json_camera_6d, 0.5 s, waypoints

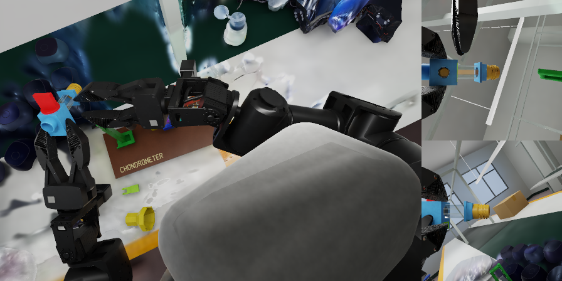R -246 -65 537, -99 2 13, 11 72 68, 32. L -288 -30 526, -5 -97 -23, -99 3 11, 36. Camera 873, 0 -20 -98
{"right": {"position": [-0.246, -0.065, 0.537], "rotation": [0.083, -0.691, 0.718, 0.106, 0.722, 0.683], "gripper": 0.032}, "left": {"position": [-0.288, -0.030, 0.526], "rotation": [0.097, -0.238, 0.966, -0.994, 0.028, 0.106], "gripper": 0.036}}

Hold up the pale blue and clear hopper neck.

{"right": {"position": [-0.242, -0.067, 0.536], "rotation": [0.080, -0.692, 0.717, 0.105, 0.721, 0.685], "gripper": 0.035}, "left": {"position": [-0.288, -0.030, 0.526], "rotation": [0.105, -0.234, 0.967, -0.994, 0.018, 0.112], "gripper": 0.000}}
